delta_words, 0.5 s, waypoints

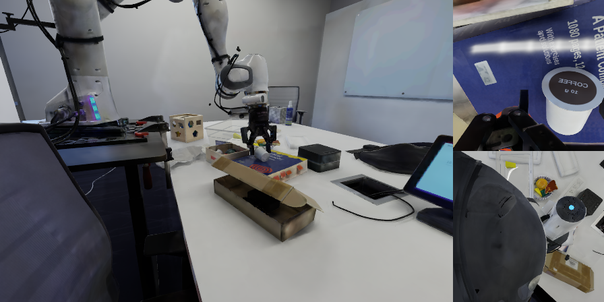R 126 240 721, 7 97 -24, 93 2 37, 66. Camera 315, 0 31 95, 100 0 0

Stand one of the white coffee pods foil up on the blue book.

R right 4 down 3 near 3 tipnear 5 tipright 3
